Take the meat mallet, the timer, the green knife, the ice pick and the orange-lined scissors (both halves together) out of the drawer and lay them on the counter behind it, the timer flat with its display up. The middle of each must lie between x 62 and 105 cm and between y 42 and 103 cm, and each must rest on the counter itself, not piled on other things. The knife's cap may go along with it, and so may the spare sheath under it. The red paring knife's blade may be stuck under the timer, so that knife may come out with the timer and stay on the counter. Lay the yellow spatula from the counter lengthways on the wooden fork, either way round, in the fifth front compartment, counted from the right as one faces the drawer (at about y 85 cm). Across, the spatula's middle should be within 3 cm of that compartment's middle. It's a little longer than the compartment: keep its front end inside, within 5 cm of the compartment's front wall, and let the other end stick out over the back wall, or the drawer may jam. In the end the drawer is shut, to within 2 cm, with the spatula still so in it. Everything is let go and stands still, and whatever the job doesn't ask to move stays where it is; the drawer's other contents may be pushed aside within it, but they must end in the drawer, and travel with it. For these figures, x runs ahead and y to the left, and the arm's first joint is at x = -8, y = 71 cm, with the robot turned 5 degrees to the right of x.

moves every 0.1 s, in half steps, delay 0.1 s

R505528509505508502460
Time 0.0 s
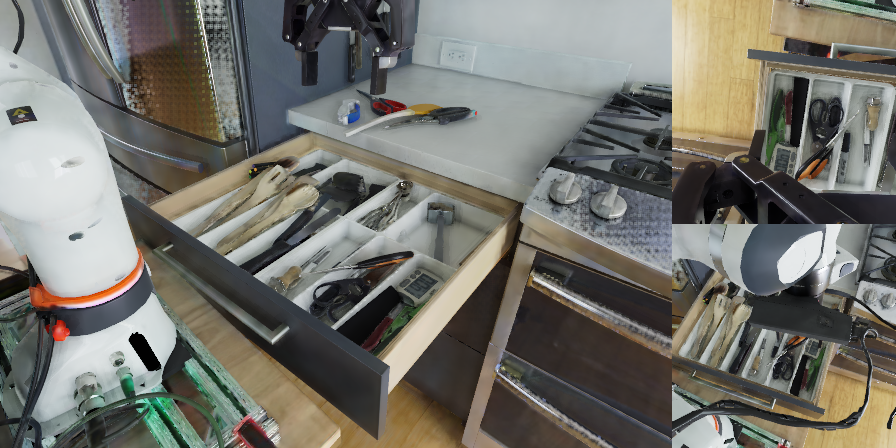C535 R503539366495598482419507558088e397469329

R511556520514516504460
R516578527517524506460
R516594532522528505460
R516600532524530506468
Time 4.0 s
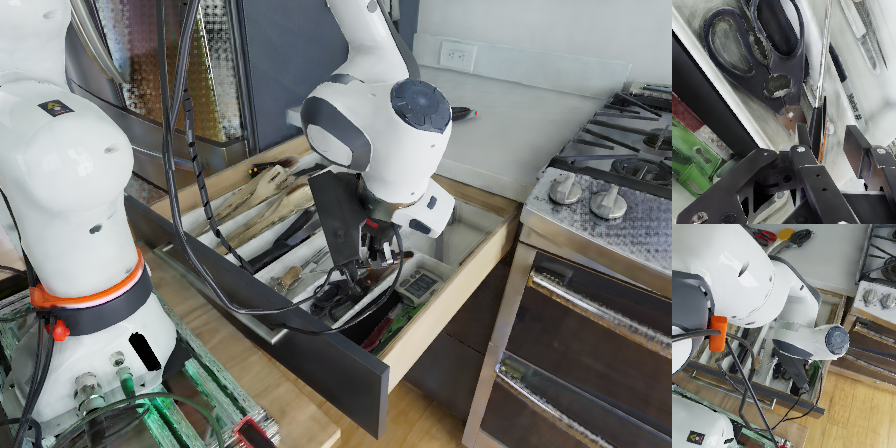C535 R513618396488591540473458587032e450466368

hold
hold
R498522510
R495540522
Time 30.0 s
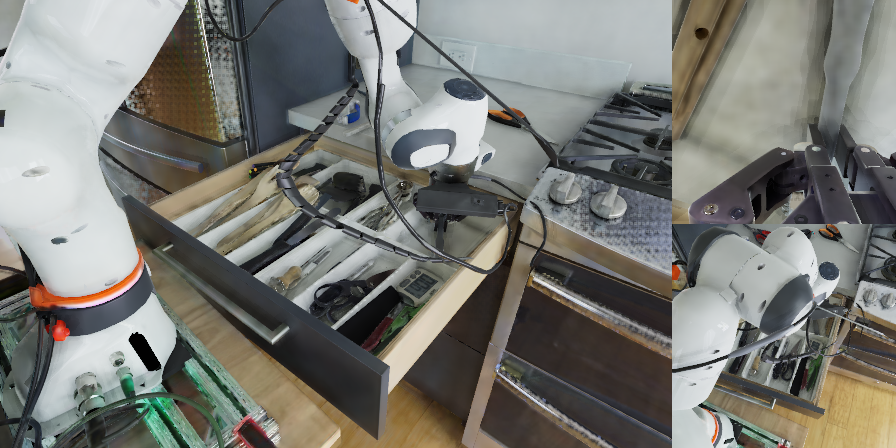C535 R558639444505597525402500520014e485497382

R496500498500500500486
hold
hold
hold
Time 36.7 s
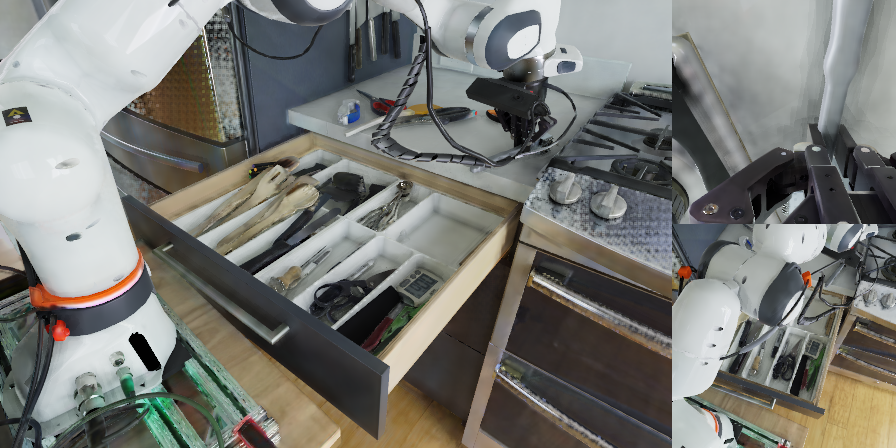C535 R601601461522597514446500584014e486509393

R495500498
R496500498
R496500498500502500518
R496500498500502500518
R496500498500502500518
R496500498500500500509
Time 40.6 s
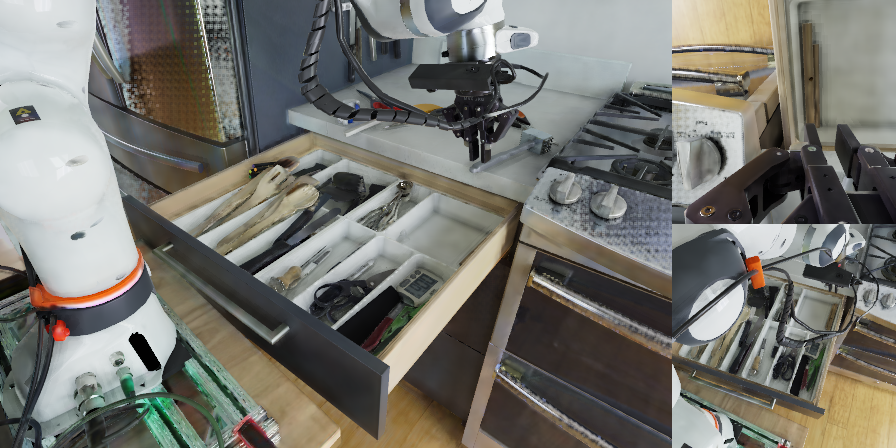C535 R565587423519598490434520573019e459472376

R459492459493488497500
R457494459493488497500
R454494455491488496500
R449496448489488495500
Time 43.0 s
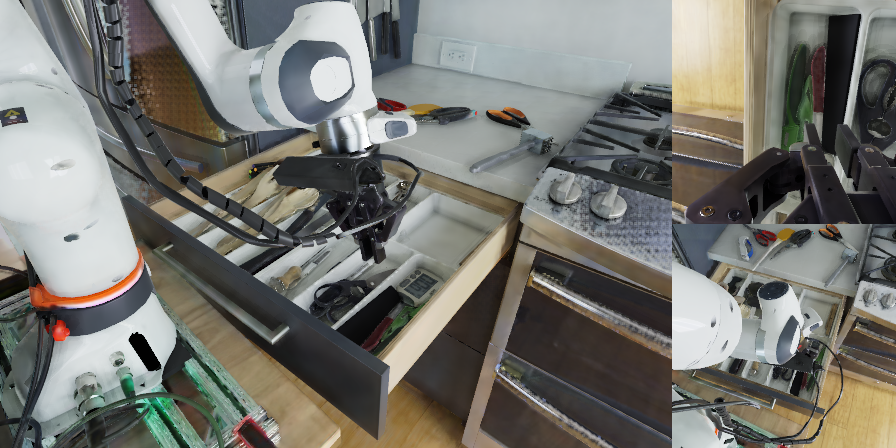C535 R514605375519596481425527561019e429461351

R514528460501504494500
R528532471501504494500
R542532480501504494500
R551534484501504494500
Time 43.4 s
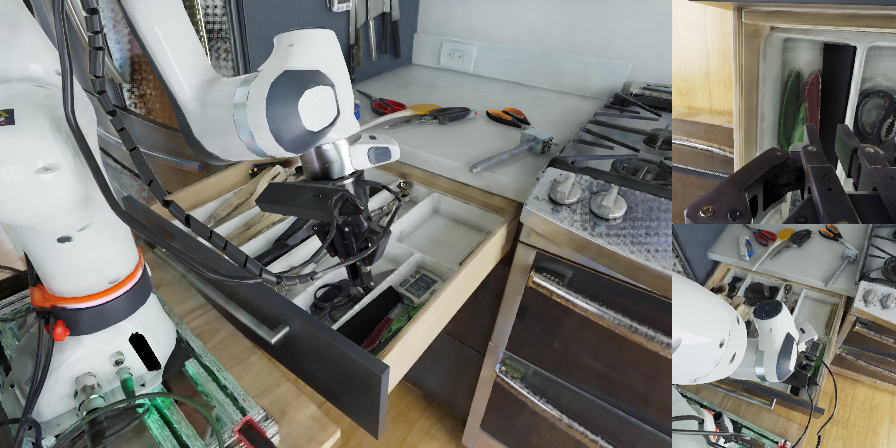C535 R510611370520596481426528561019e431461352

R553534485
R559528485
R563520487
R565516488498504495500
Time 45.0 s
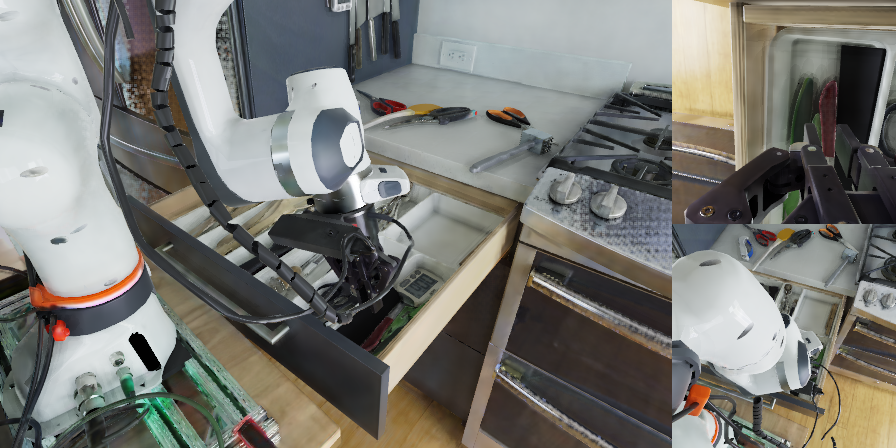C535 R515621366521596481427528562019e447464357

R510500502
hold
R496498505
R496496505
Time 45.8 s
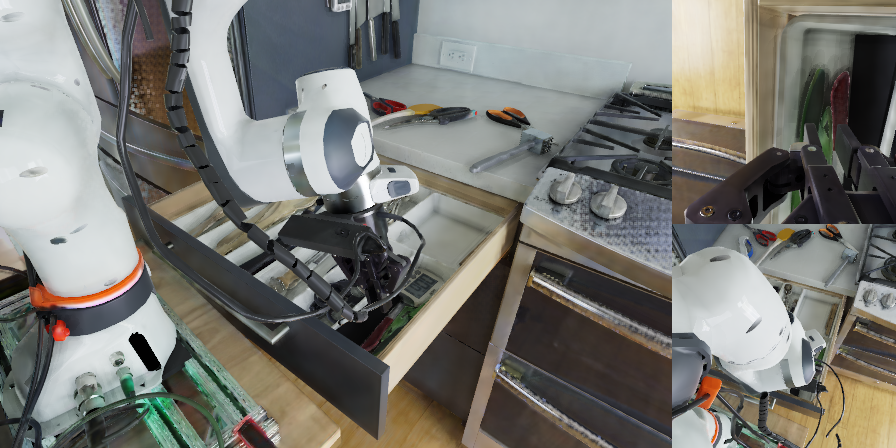C535 R517621366522596481427529562019e449465358

R496496498
R496496498
R496496498
R485516480
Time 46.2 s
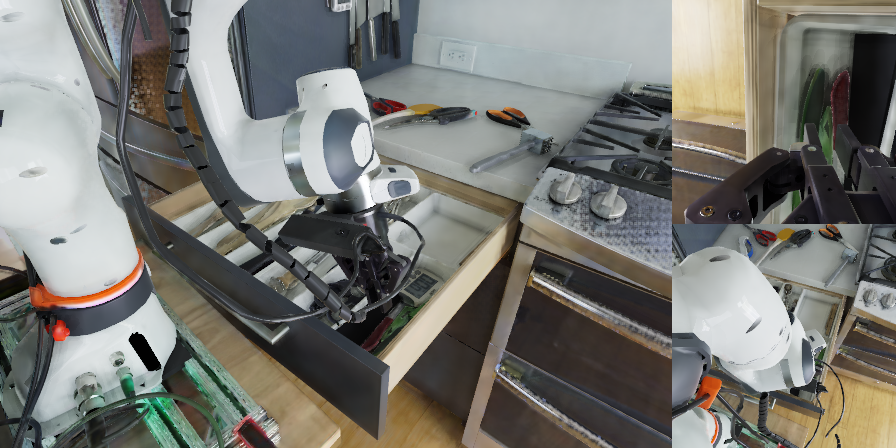C535 R517621366522596481428529563019e449465358

R474534460
R465552442
R463566432
R472572441
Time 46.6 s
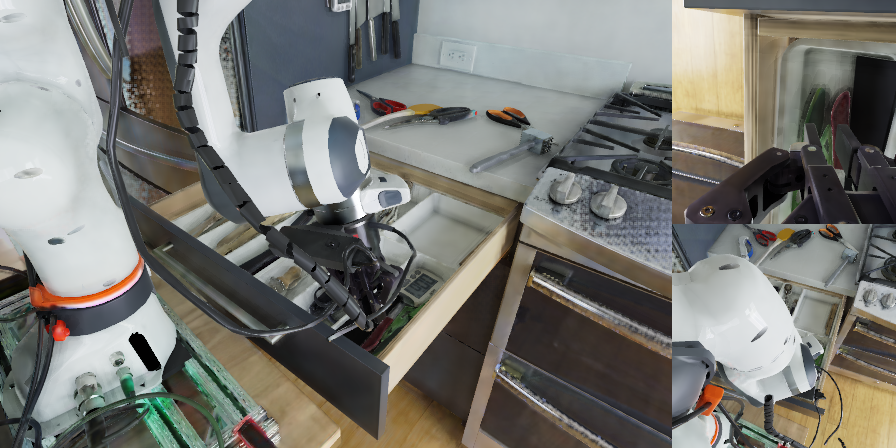C535 R514624361523595480427530561019e451465357

R488574453
R505568469
R515564482
R519562491
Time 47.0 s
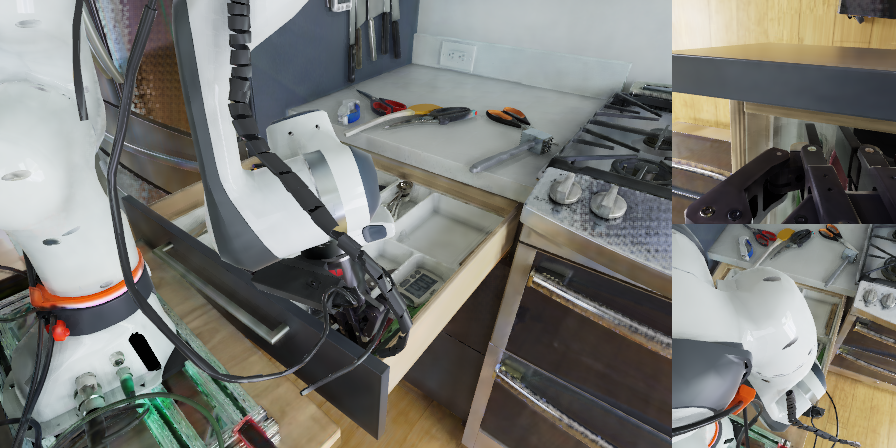C535 R509631354523595480427530562019e460469357

R520560496
R523548504
R525538509
R525528513
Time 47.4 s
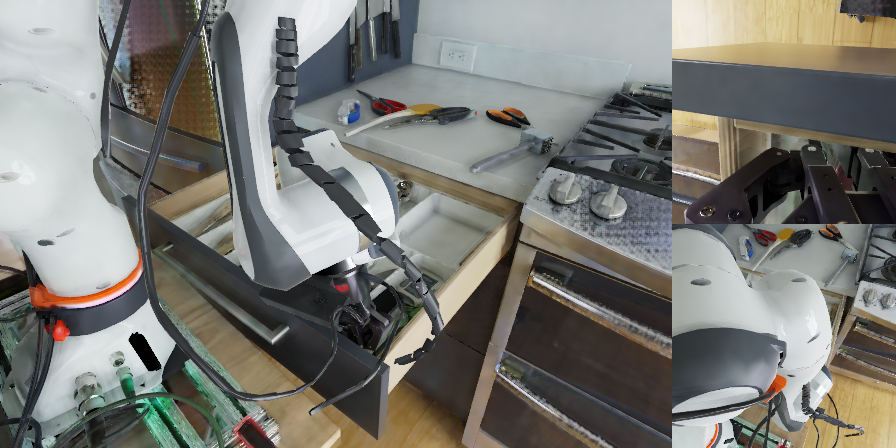C535 R511637353522595481427530562019e467473358

R523520517
R519516517
R518516519
R515516520
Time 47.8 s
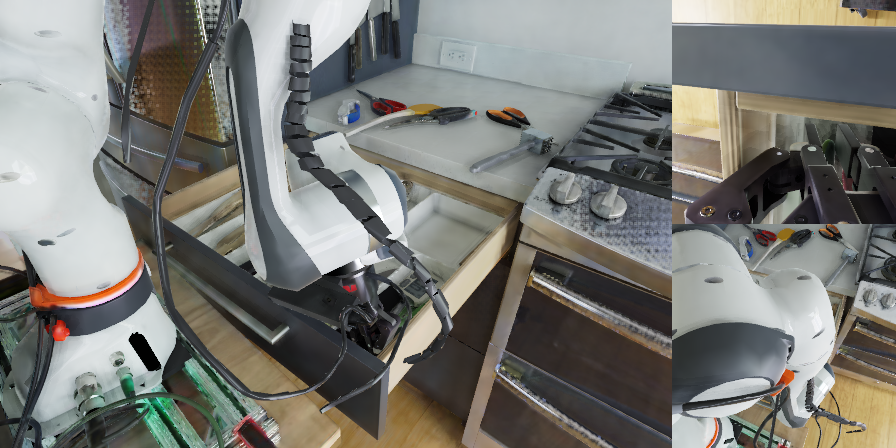C535 R514638355523595481428530563019e469475359

R516516518
R512516512
R508516506
R504516500
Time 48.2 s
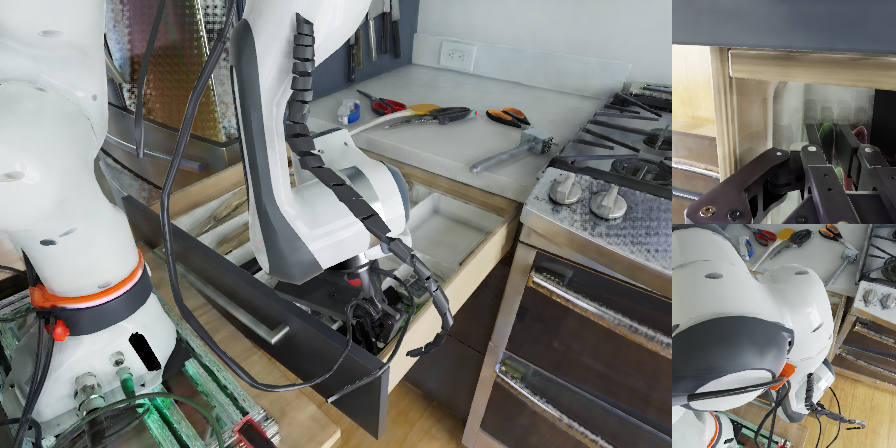C535 R516638358523595481429530563019e469475360

R503516499
R503516499
R503516499
R503514499
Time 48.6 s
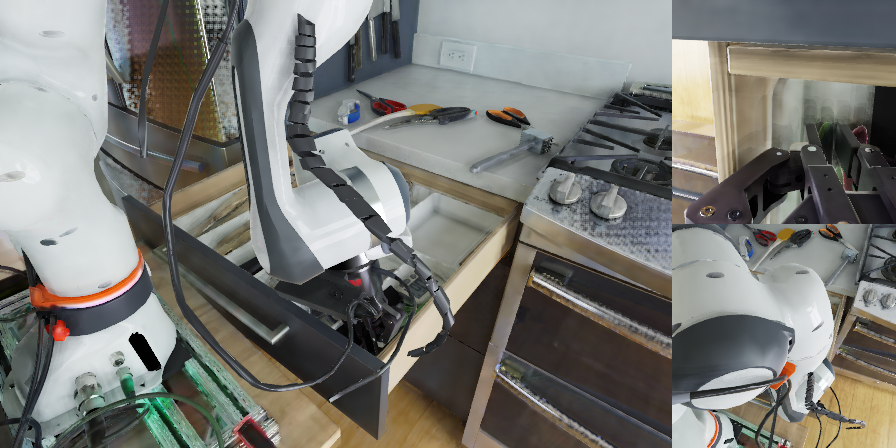C535 R516638358523596481428530563019e470475360

R503512499
R500508500
R499504502
hold
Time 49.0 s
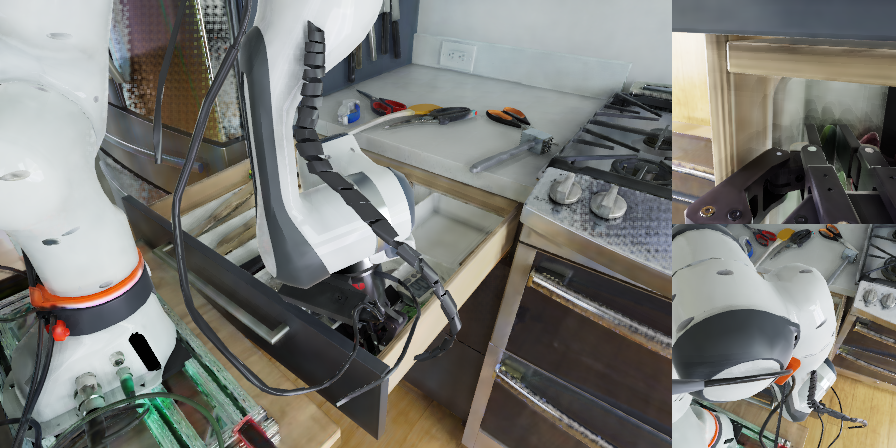C535 R516640358522596481427529562019e471477361

hold
R500500500500500500481
R500500500500500500481
R500500500500500500483
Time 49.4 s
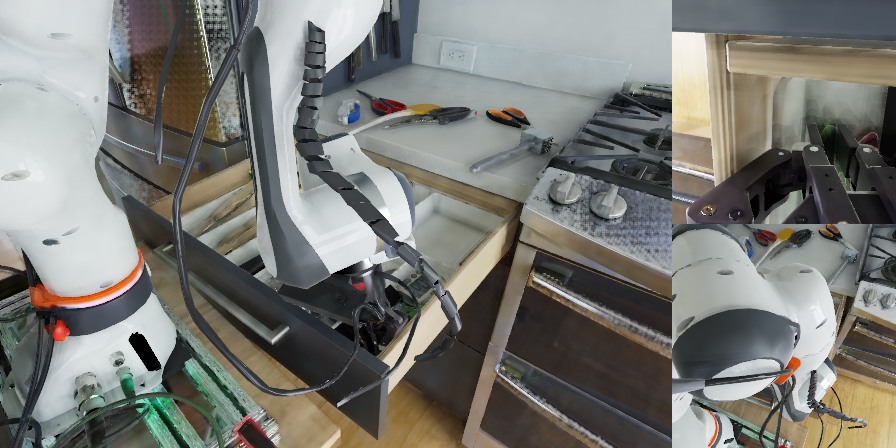C535 R516640358522596481427529562015e472477362

R500500500500500500487
R500500500500500500487
R500500500500500500487
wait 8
R493472506
R486444511
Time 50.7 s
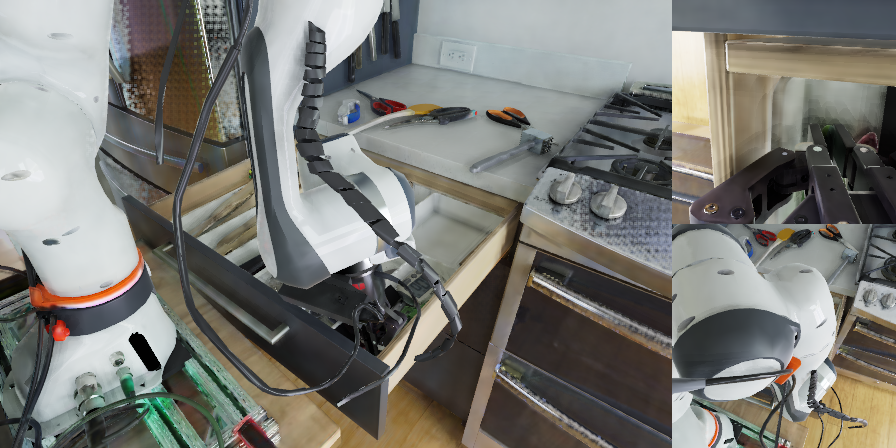C535 R516640358521596481427529562013e471476362

R480416515
R470394517
R471374526
R472364529
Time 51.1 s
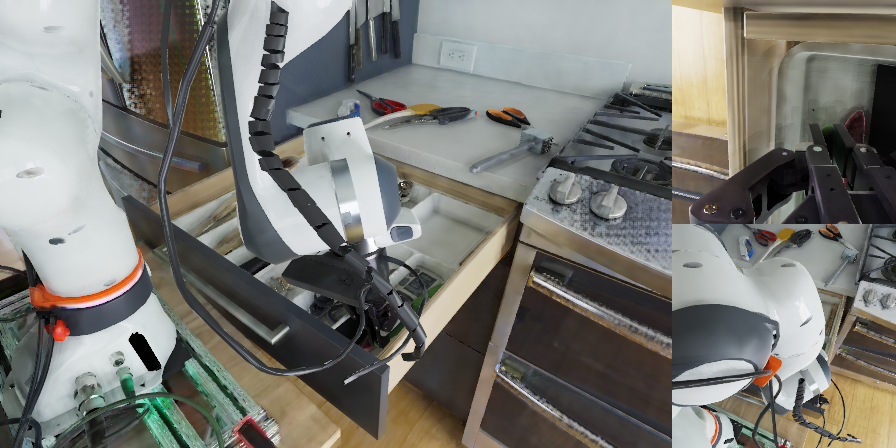C535 R517633361520596482427527562013e463472361

R486356540
R496352553
R503350565
R507354571
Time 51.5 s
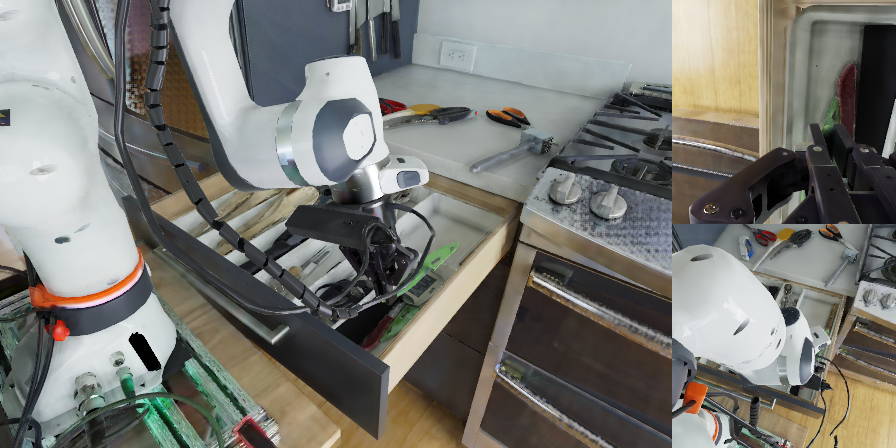C535 R520617367521596482428528563013e446464357

R513364578
R521372584
R526398584497504501490
R529424581499506502490
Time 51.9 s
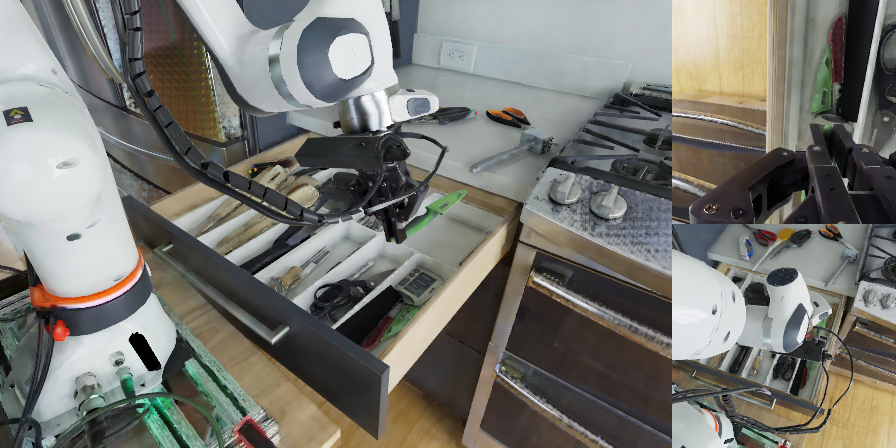C535 R524596382522596483427528563013e430461352

R529444577499508502490
R519466550498508504490
R520478553498510504490
R522486563498512505490
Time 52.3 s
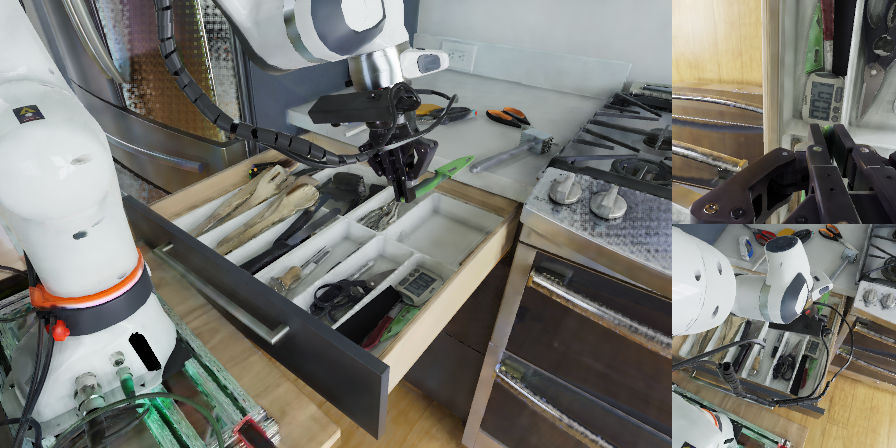C535 R528588393522596484428527564013e429461353

R528488579498516505490
R522492563497514503490
R525496566497514503490
R526498569498516504490
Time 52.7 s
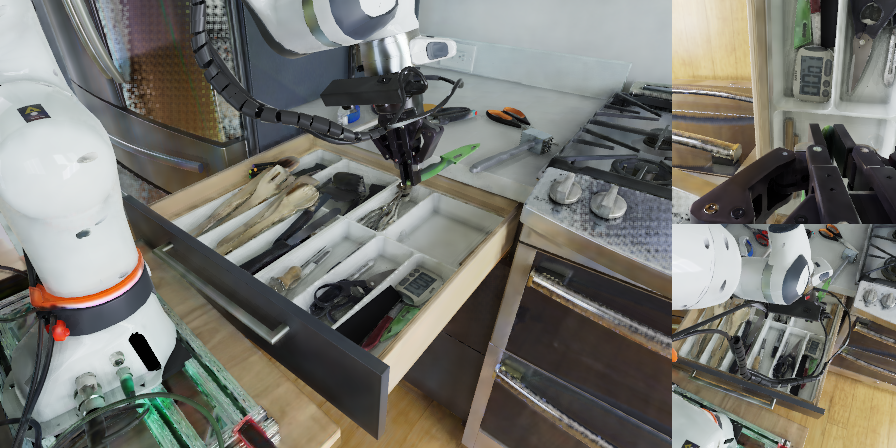C535 R532586404521597485430525567013e434461358

R528498579498518504490
R522496563498516504490
R522498567498516504490
R525498571498518504490
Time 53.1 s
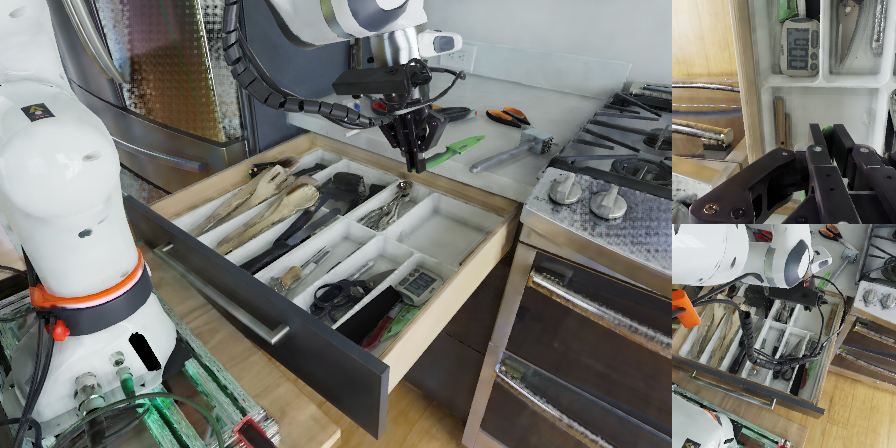C535 R536586414519597485433524570013e440463364

R529498581498518504490
R522498563498516504490
R522498567498516504490
R525498571498516504490
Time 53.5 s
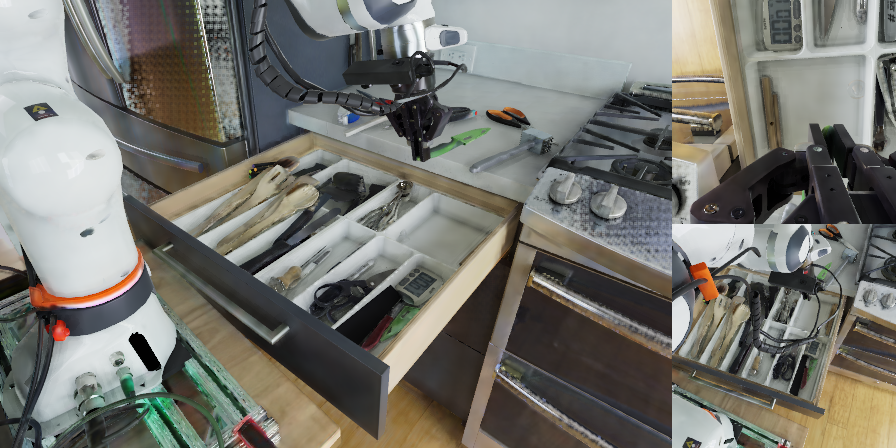C535 R540586425517597486436522573013e445466371

R527496580498518504490
R521496565498516504490
R522498567498516504490
R524500572498518504490
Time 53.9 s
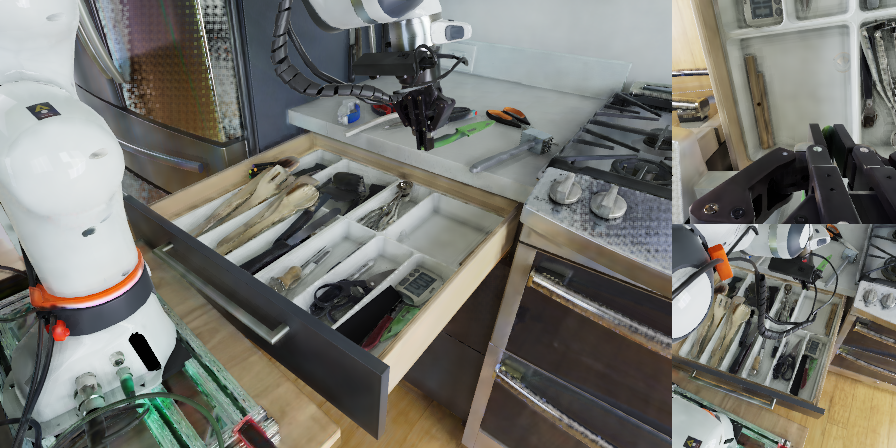C535 R543586436516598487439520576013e450469377

R529498581498518504490
R521498565499516502490
R524500568498516504490
R525500571498518504490
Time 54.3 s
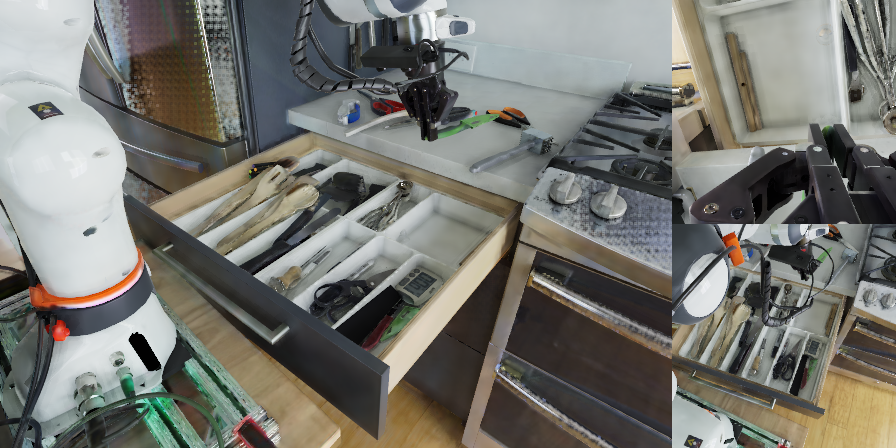C535 R547586447515598488442519579013e455473383

R529498581500518504490
R521498565498516504490
R516522547497514503490
R510540531497512503490
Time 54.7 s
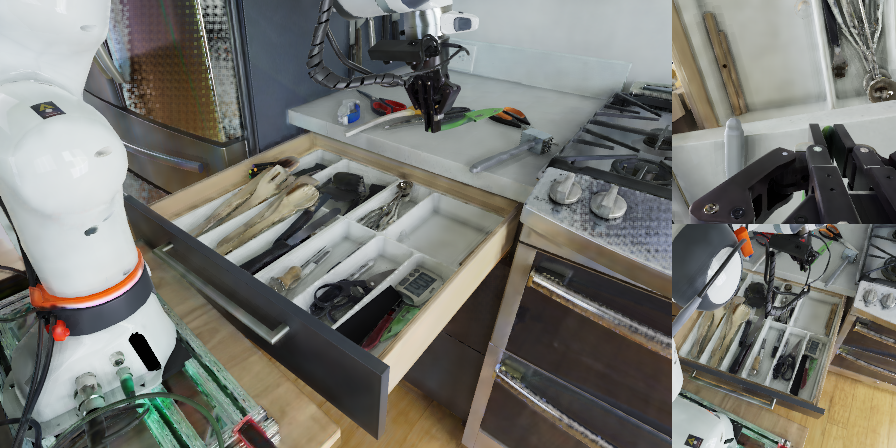C535 R551587458513598489446517582013e459479389

R506548520497512503490
R506546516497512503490
R506538516499510502490
R505526513500508500490
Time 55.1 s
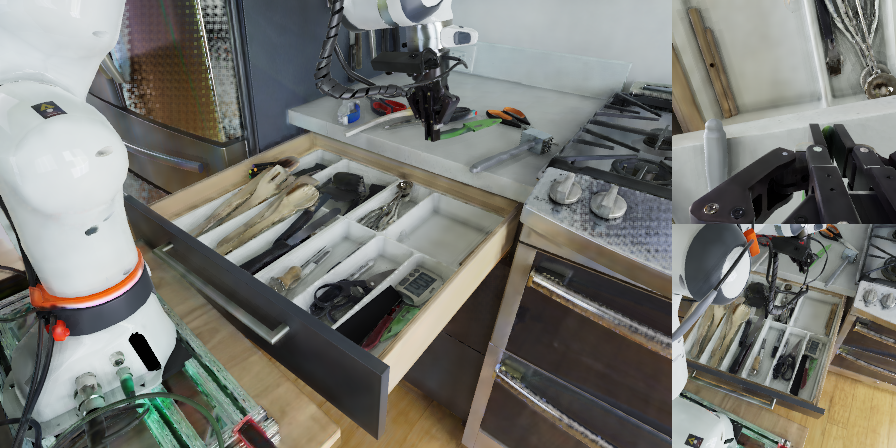C535 R552594461512598487447517583013e463483393

R504518511501508498490
R501514507501508498490
R500514504501508498490
R498516504501508498490
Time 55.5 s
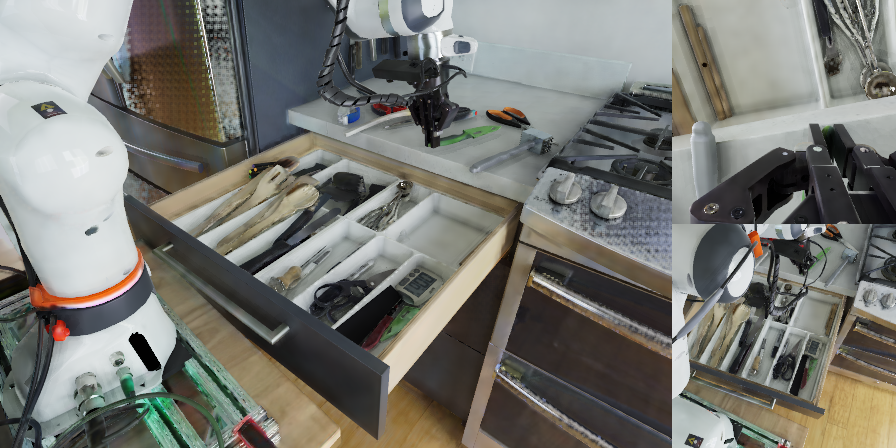C535 R552598462511598487447517583013e464485395

R499518502501508498490
R499516502501508498490
R499510502501506498490
R498504499501506498490
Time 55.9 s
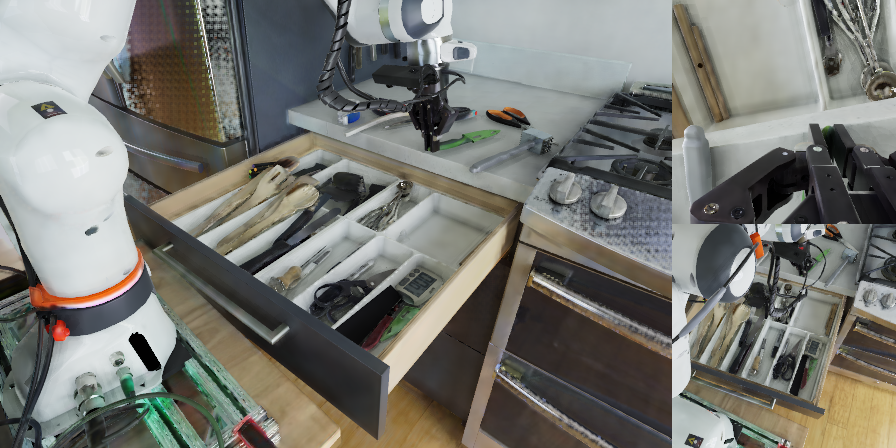C535 R552600462511599487448517583013e465486396

R498500499501506498490
R498498499500506500490
R496498498500506500490
R496498498500506500490
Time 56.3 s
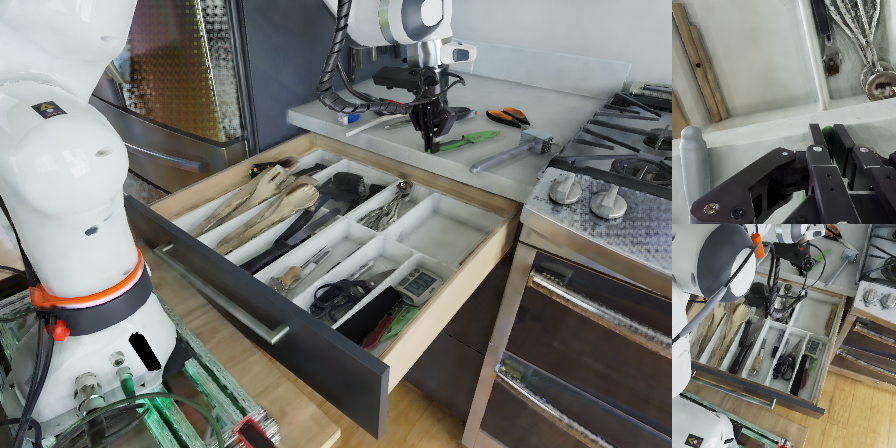C535 R552601462512599487448517584013e465487396

R496498498
R496498498
R499498497
R499496497
